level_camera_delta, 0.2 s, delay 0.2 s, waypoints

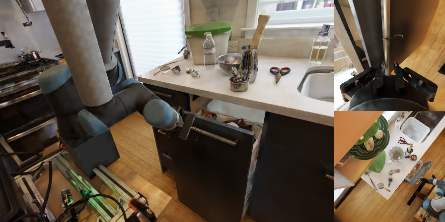R -11 445 627, 18 67 72, -47 70 -53, 28. Camera 369, -7 51 86, 99 13 0

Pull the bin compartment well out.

R483501480501500499501
